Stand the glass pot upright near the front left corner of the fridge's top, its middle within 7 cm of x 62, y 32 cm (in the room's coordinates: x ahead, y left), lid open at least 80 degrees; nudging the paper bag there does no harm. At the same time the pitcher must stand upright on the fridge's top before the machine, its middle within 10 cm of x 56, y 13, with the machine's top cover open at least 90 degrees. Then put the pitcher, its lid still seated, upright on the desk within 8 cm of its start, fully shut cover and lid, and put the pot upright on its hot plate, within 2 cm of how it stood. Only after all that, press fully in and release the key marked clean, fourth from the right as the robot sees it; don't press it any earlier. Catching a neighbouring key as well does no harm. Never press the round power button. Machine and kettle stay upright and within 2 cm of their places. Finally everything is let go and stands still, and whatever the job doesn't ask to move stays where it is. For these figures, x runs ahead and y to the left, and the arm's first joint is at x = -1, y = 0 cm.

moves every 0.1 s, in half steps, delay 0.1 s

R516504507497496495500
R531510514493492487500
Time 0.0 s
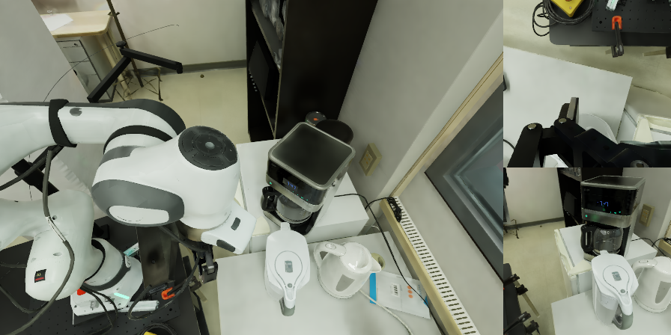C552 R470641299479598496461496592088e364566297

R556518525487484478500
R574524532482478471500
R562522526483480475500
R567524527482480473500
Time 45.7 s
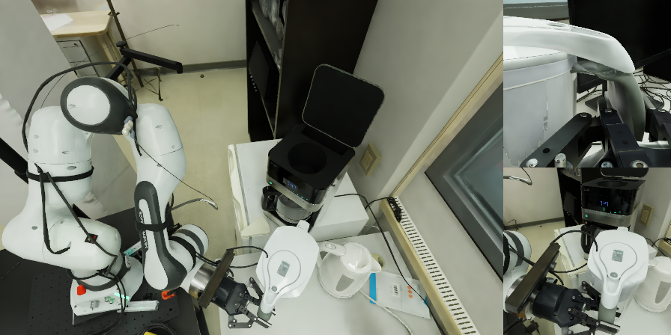C552 R514689274589506456455504411026e420587361

R502506508e524448416
R501504506e521450412
R501502504e518452409
Re516454405
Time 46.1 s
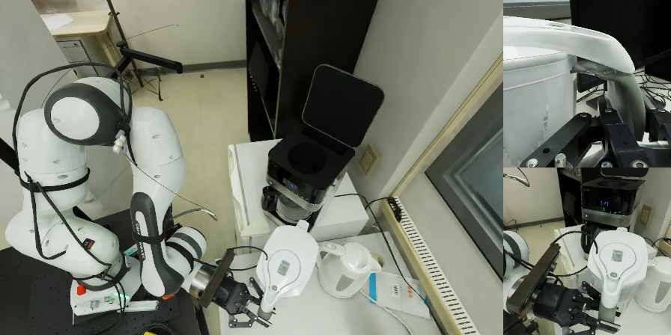C552 R514690275590506456456504410026e424579348

Re513458402
Re511462400
Re508466398
Re504470399
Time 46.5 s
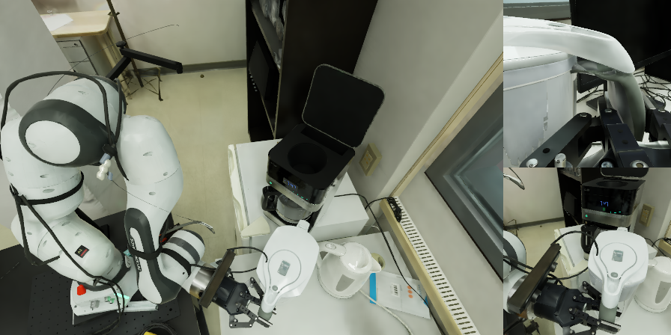C552 R514690275590506456456504410026e426574336

R496502503e503476404
R496502503
R496504503
R497508507
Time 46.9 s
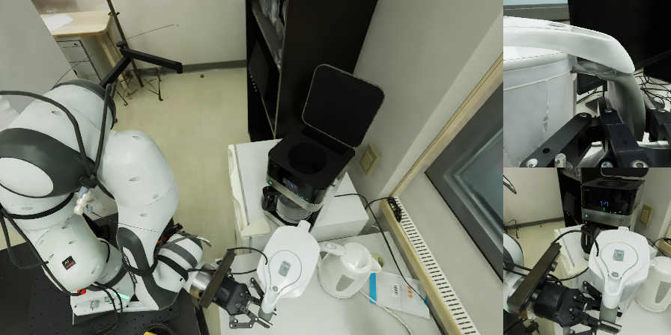C552 R514689274589505455455505411026e426570323

R498512511
R498514509
R498510500
R499508496
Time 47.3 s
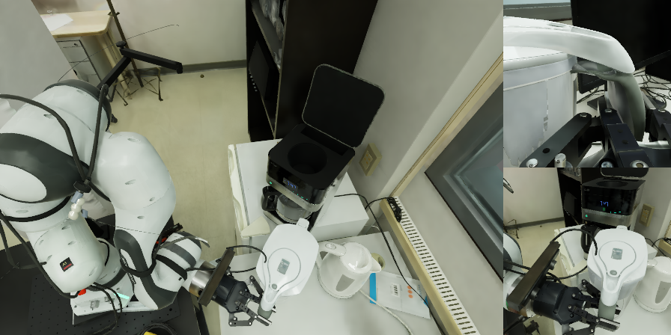C552 R514689276590506456456505410026e425569321

R501506494
R503506495
R504504497
R504504499
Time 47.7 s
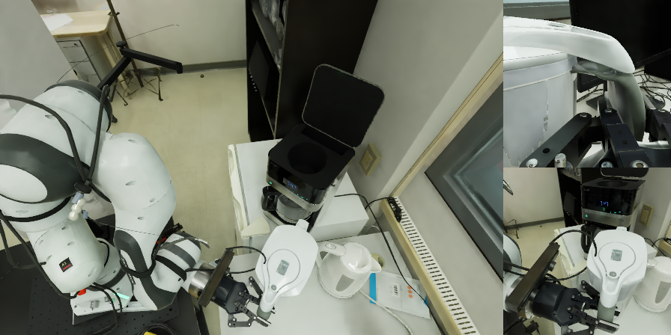C552 R513689275590506456456504410026e425569321

R504502499
R504502501
R506500501
R504500501
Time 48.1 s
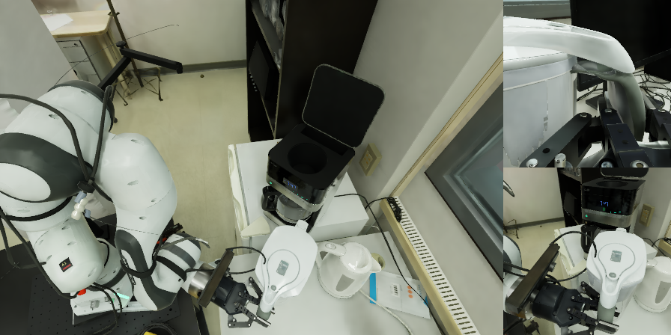C552 R513690275590506456456503410026e426570322

hold
hold
hold
hold
R487498509502508500490
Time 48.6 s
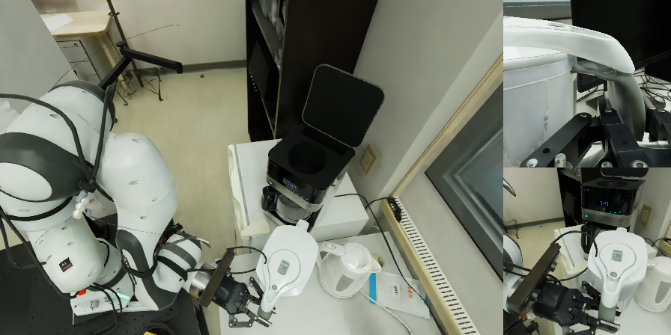C552 R514690275590506456456503410026e426570322

R475494519502516500490
R454484536500530500490
R435476552500540500490
R423468564498546502490
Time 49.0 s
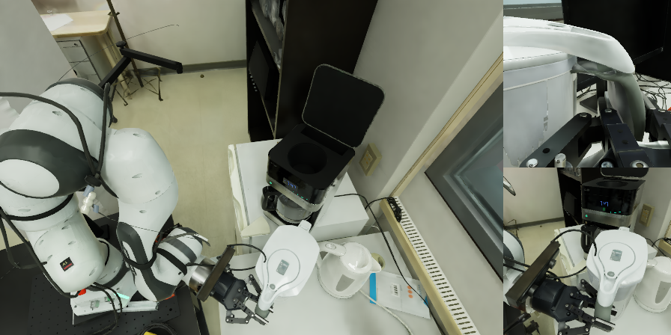C552 R511690277585505448448505415026e425570324

R413464566498548502490
R434468546497534505490
R435466542497534505490
R432462538497540505490
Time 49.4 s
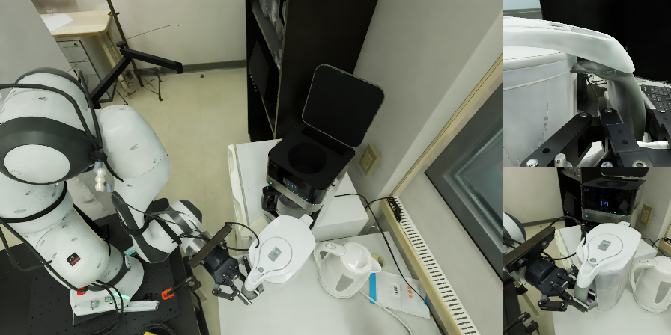C552 R501687286573505432432506427026e419568328

R447466529497532505490
R443466542497530505490
R436466546497532505490
R444468536497528505490
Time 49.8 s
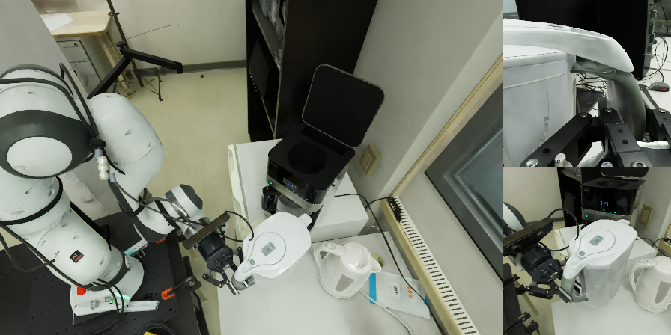C552 R491684291558505419419506442026e415567329

R440466545497524505490
R434464546497524505490
R438466539497522505490
R433466544497518507490
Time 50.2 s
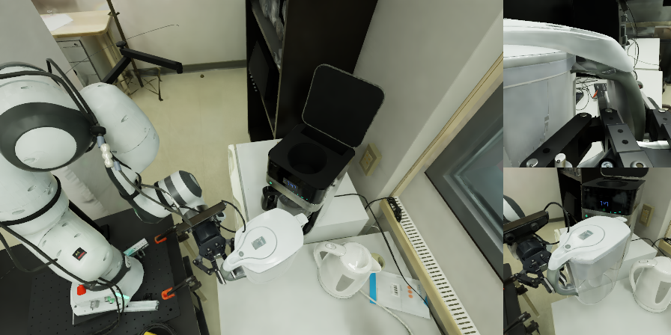C552 R483681297548505413412507452026e412567331

R428464547497516507490
R433464542497514507490
R427462545497510507490
R422462546499510506490
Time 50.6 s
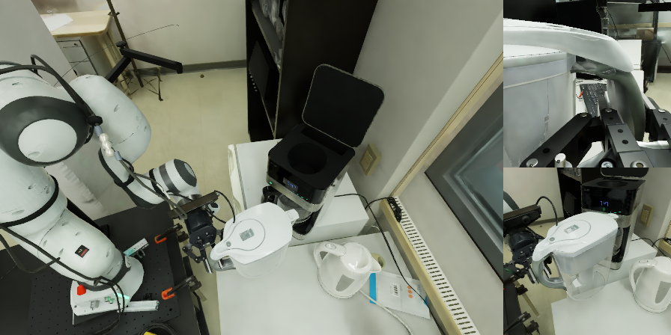C552 R474679303542505409409506458026e408566332

R425464542499508506490
R424462546499504506490
R420460549499500506490
R429462543497498507490
